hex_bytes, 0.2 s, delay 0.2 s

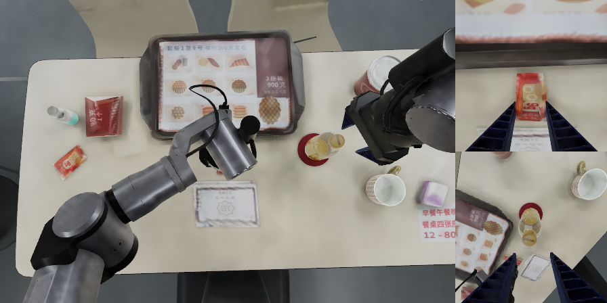R 244 611 85, 0 100 1, 49 0 -87, 51. L -7 848 58, 0 100 1, 100 0 3, 42. Camera 860, 0 100 10, 100 0 0

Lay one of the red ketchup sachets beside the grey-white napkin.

80080080080080080080A7F27F078E8007FC7FAA41
